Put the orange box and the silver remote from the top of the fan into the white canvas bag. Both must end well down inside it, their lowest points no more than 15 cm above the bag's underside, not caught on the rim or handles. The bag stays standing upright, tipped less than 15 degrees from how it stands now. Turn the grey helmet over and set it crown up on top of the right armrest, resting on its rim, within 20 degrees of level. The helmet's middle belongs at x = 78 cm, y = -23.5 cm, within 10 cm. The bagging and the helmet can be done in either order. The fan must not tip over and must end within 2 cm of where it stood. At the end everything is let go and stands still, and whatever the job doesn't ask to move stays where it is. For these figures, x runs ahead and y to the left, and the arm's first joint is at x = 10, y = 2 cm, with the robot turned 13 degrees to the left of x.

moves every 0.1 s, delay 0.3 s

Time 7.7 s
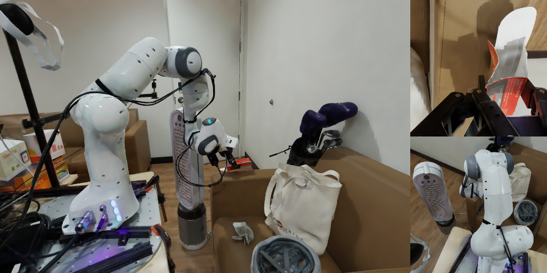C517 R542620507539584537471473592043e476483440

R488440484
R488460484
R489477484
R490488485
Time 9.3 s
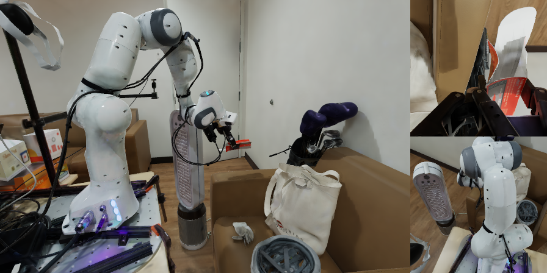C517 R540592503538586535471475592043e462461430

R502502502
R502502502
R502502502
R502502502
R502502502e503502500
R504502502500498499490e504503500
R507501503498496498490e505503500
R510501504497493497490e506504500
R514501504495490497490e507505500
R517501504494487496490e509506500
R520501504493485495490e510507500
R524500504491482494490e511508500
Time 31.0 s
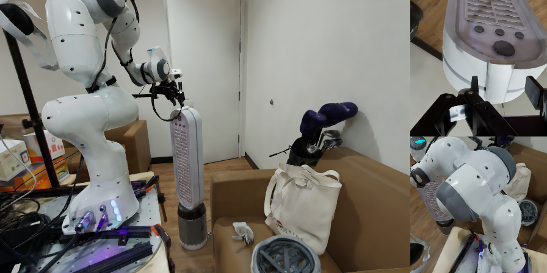C517 R464542547523586545418493556058e420444415

R504505509505499498500
R503503509505499498500
R503500508505499498500
R502497508505500498500
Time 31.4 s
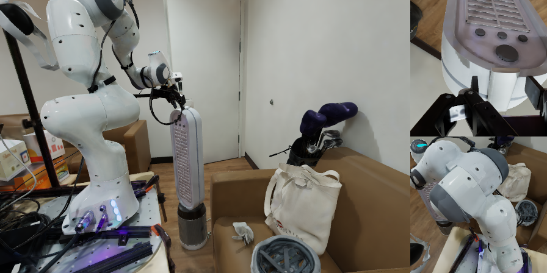C517 R465546548524586545418493556058e417445419

R501495507505500498500
R501494507505500498500
R501494507505500498500
R501494507505500499500
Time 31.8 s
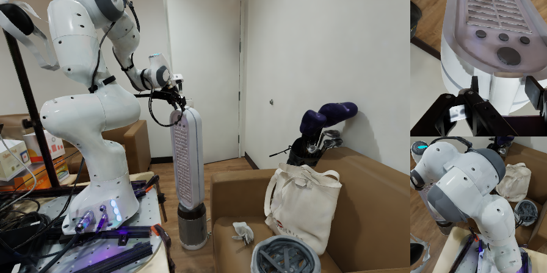C517 R465548549524586545418493556058e417446420

R500495505504500499500
R500497503
R500498501
hold
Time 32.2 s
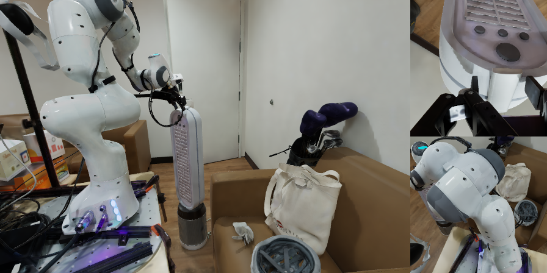C517 R466547550525584548417493556058e417446421

hold
hold
R499501500499500500460
R499501500499500500460
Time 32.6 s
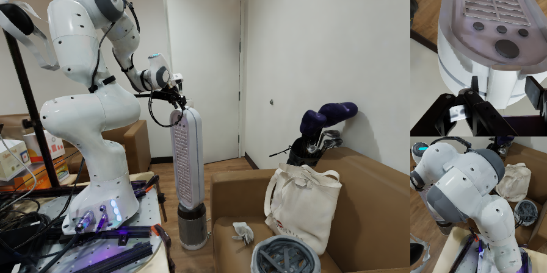C517 R466546550525583549417492556058e417446421

R499501500499500500460
R499501500500500500460
R500502500499500500465
R500502500499500500468
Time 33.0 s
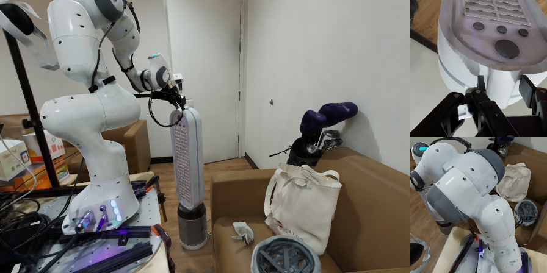C517 R466546551525583549417492556040e417446421

R500502500499500500468
R500502500499500500468
R500497499
R499493498
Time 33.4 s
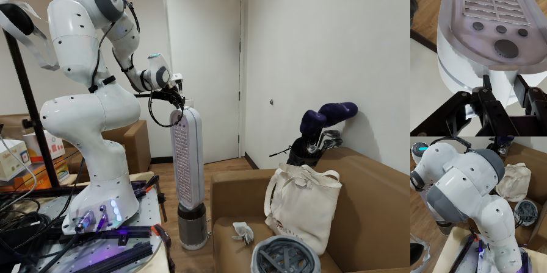C517 R466546551525583549417492555032e417446420

R498482495
R497471493
R496463493
R494461492
R495472492500500504490
R496485492500500505490
R497497493499500505490
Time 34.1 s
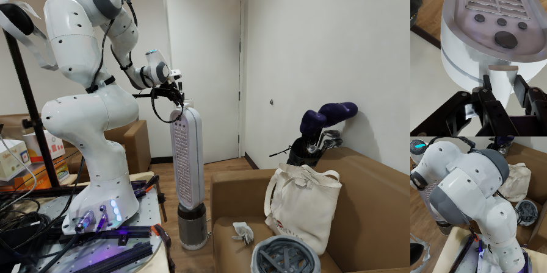C517 R466539550528582549417495555032e417445417

R498501494498500504490
R498503494498500503490
R498503495
R499502496
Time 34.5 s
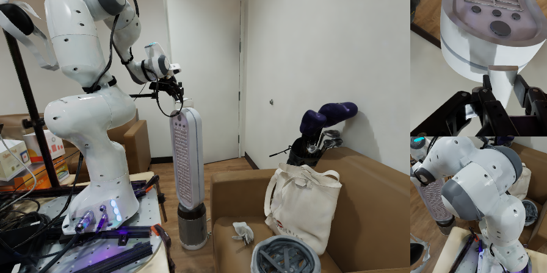C517 R465533549526582550417493555032e422442412

R500501497
R500501498
hold
hold
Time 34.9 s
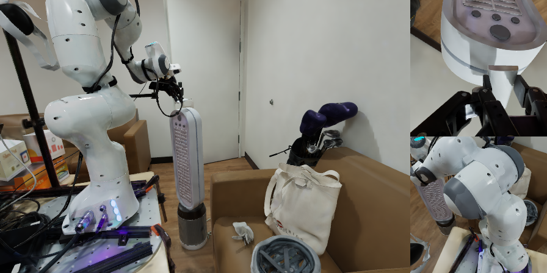C517 R464534549525583549417492555032e423442411

hold
hold
hold
hold
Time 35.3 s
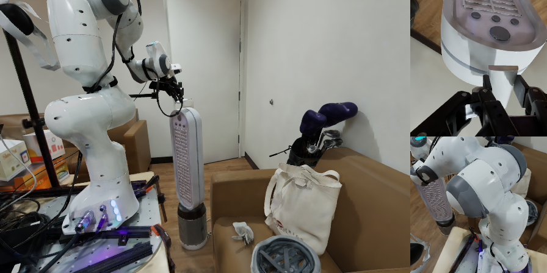C517 R464534548524584549417491555032e425442410

R502499501e497500501
R504496502501499498490e499500500
R508492503501498497490e502500499
R512486504501496496490e505499498
R517480506501493495490e509499496
R521473508501490494490e514499495
R526469508500487493490e519499493
R530466508499486492490e524499492
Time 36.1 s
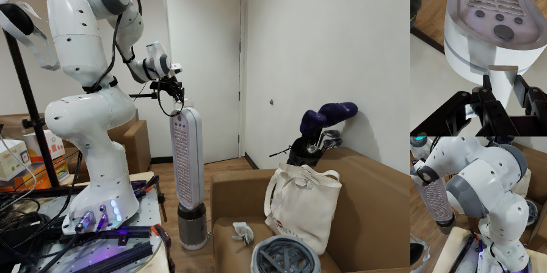C517 R466533548525583549416494555032e425442410

R536464506499484492490e528499490
R542462504498483490490e531500489
R547461502498482489490e535500488
R550463500497482489490e538502487
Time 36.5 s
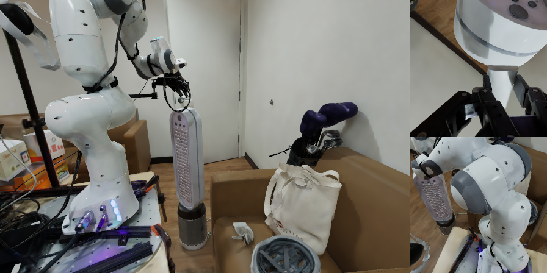C517 R474526550527581552411500546032e429442409

R554466498496481489490e540503488
R559468495495480488490e542505488
R564471492494479486490e543507488
R568475489493478486490e544509489
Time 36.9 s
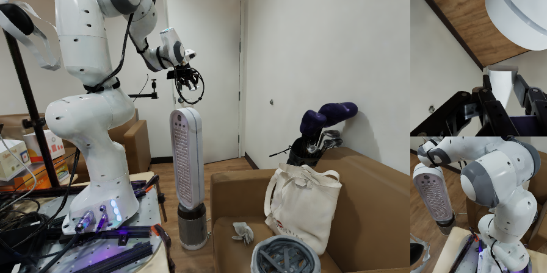C517 R489515550529579554406512533032e436442406

R572481486492478485490e545511490
R576487483491478485490e546514490
R579493479489478485490e547516491
R581500476488477485490e548519492
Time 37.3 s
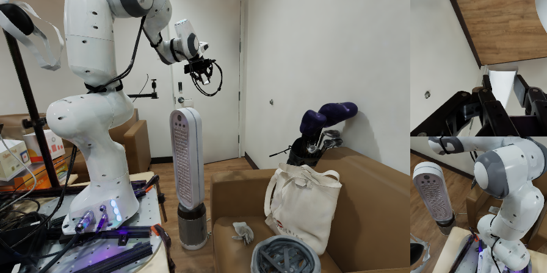C517 R509508546531578555405527515032e446443403

R582507473487477486490e548521493
R583515470486477486490e547523495
R583522467485477487490e547526496
R582529464483476487490e546528497
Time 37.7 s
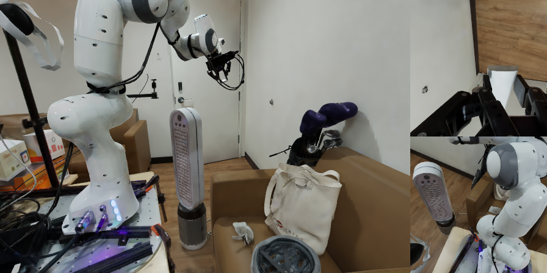C517 R534507537534579551410543494032e458447400

R580536462482476488490e545530499
R578541460481475489490e543532500
R574547457480475490490e541533501
R571551455479475491490e539534502
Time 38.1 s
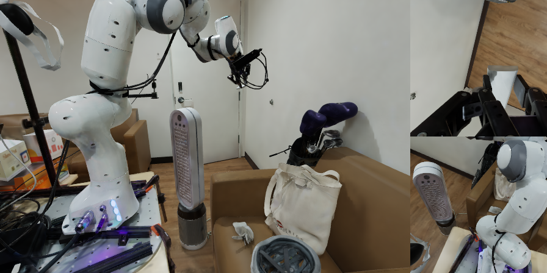C517 R559514524536582544420552469032e469453399

R566554453479475492490e536535503
R562556452479475493490e534535504
R557557451478475494490e532536504
R553558451478476496490e530536505
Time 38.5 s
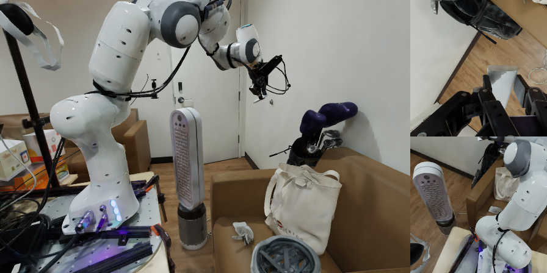C517 R581530507536587533436549441032e480461398

R548557451478476497490e527536506
R543556452479477498490e525535507
R538554453480477499490e523534507
R534552455480478501490e521533506
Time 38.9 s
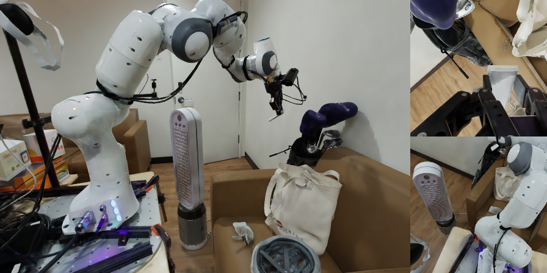C517 R597548489536591520454536419032e488469398

R530548457481479502490e519532507
R526545460482480502490e517531507
R523541463484481502490e514529506
R519537467485483503490e513526506
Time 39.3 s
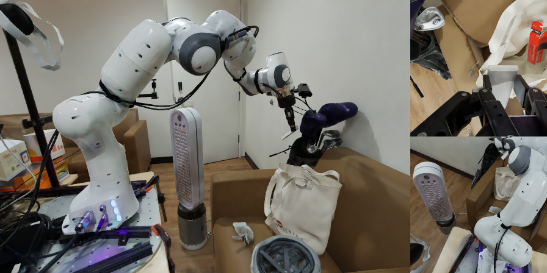C517 R608564473534594506472517405032e494477398

R516532471487484503490e511524506
R513527476489486504490e509521505
R511522481491488503490e508519505
R508517486493491503490e506516504
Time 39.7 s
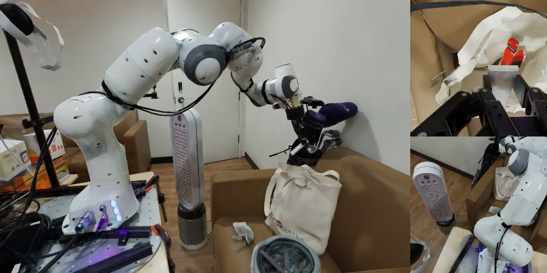C517 R613577459532595495488499401032e497484399

R506512492495493502490e505512504
R504508497497495502490e503509503
R502505500499496502490
R501504502499497502490
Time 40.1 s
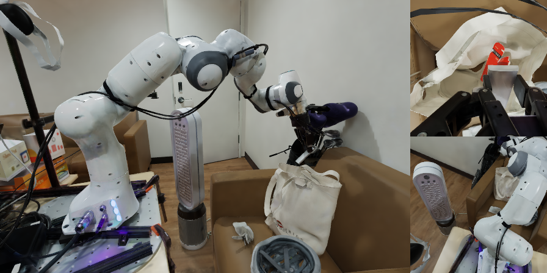C517 R616582453531594489497490401032e499488400

R501504502500497502490
R501504502500498502490
R501505502500498502490
R501505502
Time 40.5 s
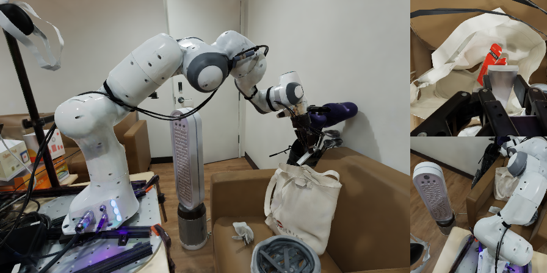C517 R617583452531594488499488401032e500489400

R500504502
R500502502
hold
R499499501
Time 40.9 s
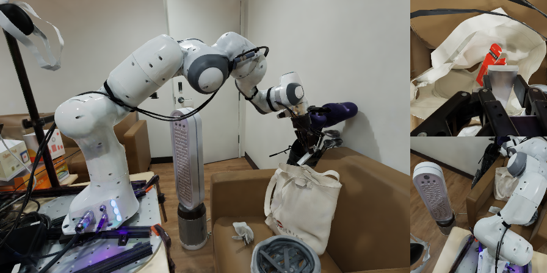C517 R617584452531594488500487401032e500490400

R498499501
hold
hold
hold
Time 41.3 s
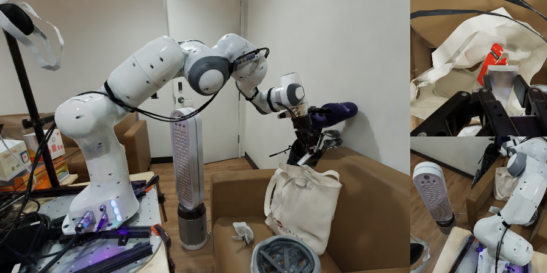C517 R617584452530595489501488401032e500491401

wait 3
R499510499
R499520499500499500490
R499535499
R501546499500498499490
R503542500
R506544501500498497490
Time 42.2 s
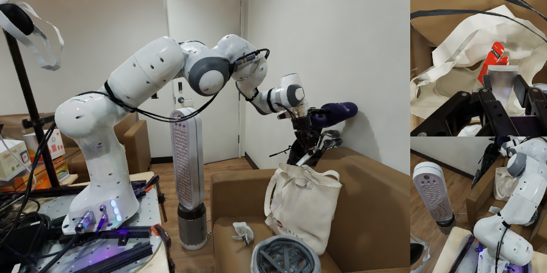C517 R616587452529595489501488401032e501492401

R507544502500498497490
R509539503500498496490
R511541503500498496490
R512544503500498496490
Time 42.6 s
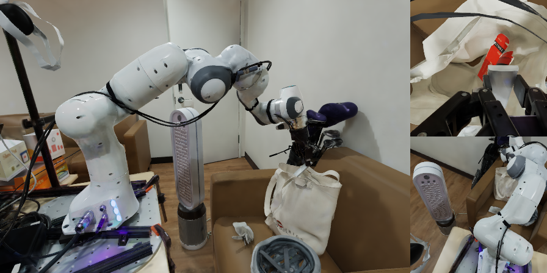C517 R614599451526596488503487401032e502497401

R513538503501499495490
R514540503501499495490
R514542502501499495490
R515544501502499496490
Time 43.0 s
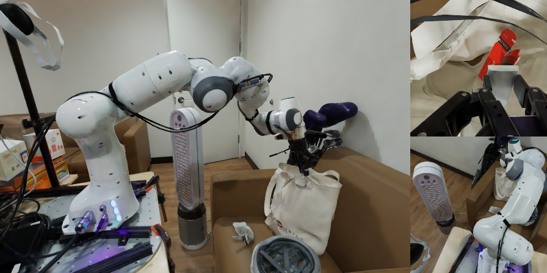C517 R614611451526596488505486401032e504504402

R515544502502498496490
R515534502502498496490
R515529502501498495490
R514524502501498495490
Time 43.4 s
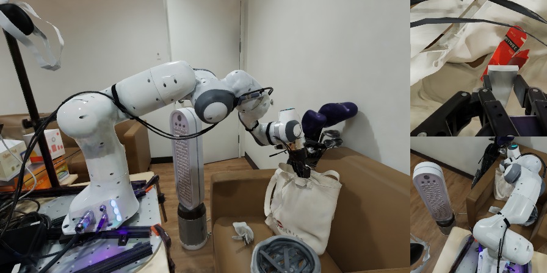C517 R614623451526596489505487401032e505513404

R514521502501498495490
R513519502501498496490
R512515501501498496490
R511513501501498496490
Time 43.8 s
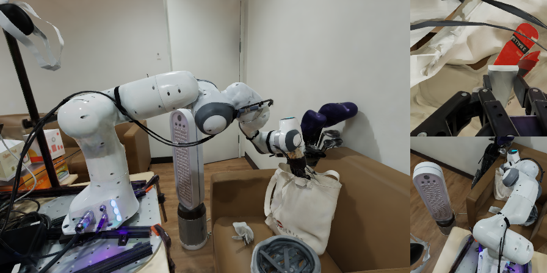C517 R615632451526596490505488401032e505521405

R510512501501498496490
R510512501501499496490
R510512502501499496490
R509512502501499496490
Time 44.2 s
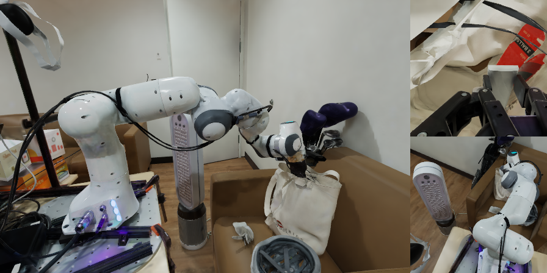C517 R616636450526596490506488401032e505526406

R509510502501498496490
R508507501501499497490
R508504501501499497490
R508503501501499497490
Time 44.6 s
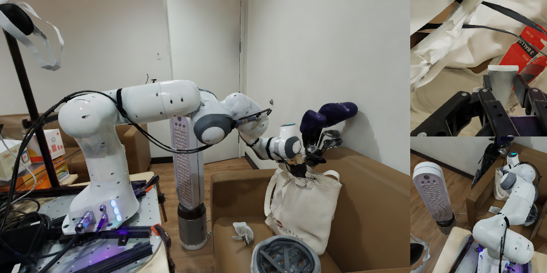C517 R617639451527596490506488401032e504529407

R507503501501499497490
R506503501501499497490
R505503501501499497490
R504502500
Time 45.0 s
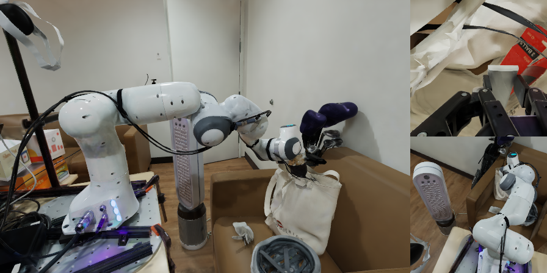C517 R617639450527596490507488401032e504530407

R503501499
R502500499
hold
hold
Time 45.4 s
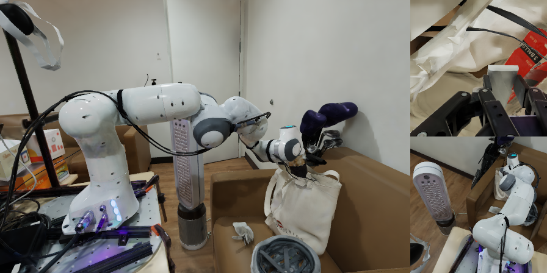C517 R618640451529595491507489401032e504532407

hold
hold
hold
R499500500500501500515
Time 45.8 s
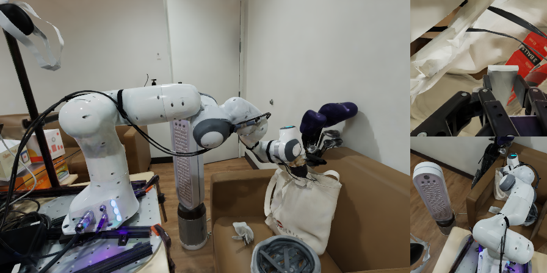C517 R619640451530595491508488401032e504532407

R499500500500501500515
R499500500500501500515
R499500500500501500508
hold
hold
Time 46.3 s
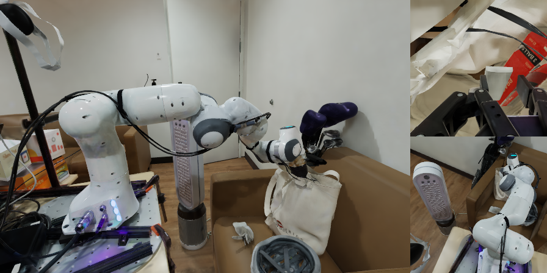C517 R619640451530595491508488401043e504532407

hold
hold
hold
hold
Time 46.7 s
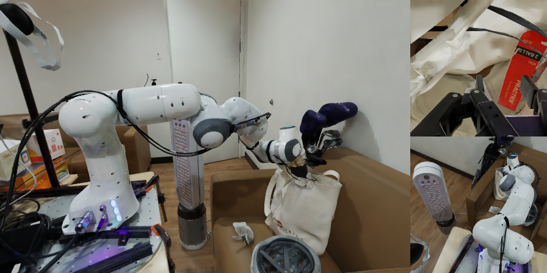C517 R619640451530595491507489401047e504532407

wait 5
R499490500
R498482501
R496466501
R495453501499501501500
R493441499
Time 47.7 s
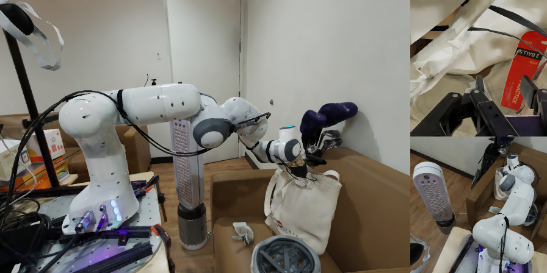C517 R619640451530595491507488401047e504531407

R490435497498502502500
R485430495498502503500
R482427494498502504500
R476426493499504505500
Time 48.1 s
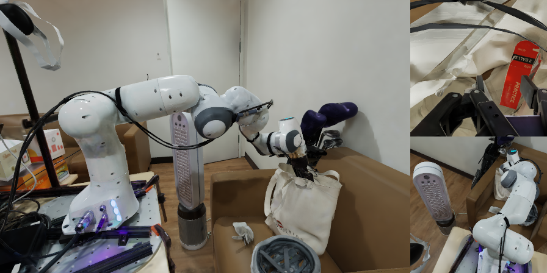C517 R621628453533594491506489401047e505522406

R472426492499507505500
R464434488500513506500
R458441486500517507500
R451453482501522508500
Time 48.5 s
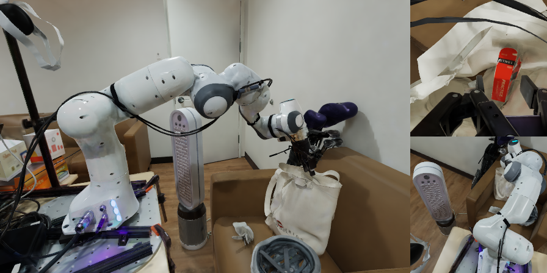C517 R621608452534594489503487401047e504506404

R448462480501524507500
R445471477500526507500
R444477475500527506500
R443482474499527505500
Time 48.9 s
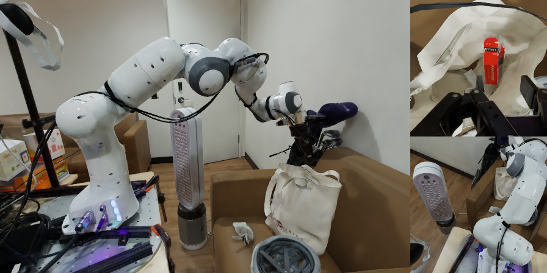C517 R614591449529594483485487402047e500490401

R443486473499527504500
R443490471498527503500
R444493470497527503500
R445497470497527502500
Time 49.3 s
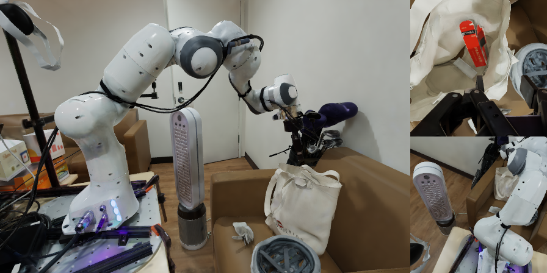C517 R601586442520595477459486410047e495479399

R446500471496527501500
R448504472496527500500
R450507473496527500500
R452510474495527499500
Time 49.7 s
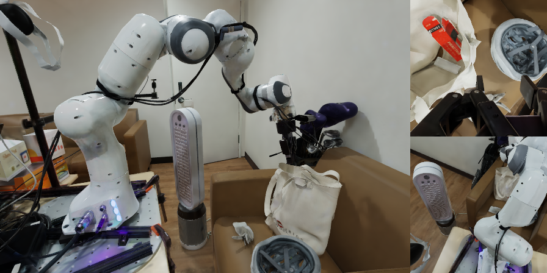C517 R588587433512594469435484425047e490472397

R455512475495527499500
R457515477494526498500
R460517480493526498500
R463521482492525497500
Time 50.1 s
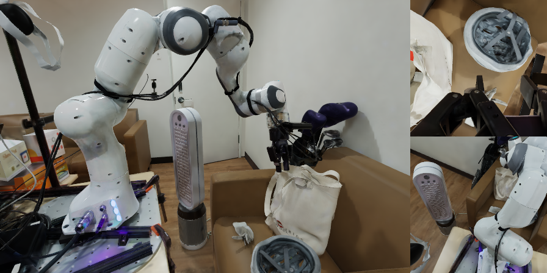C517 R576592423504593463417483448047e487468396

R465523484492525497500
R469527486491524496500
R472531488491524496500
R476536490490524496500
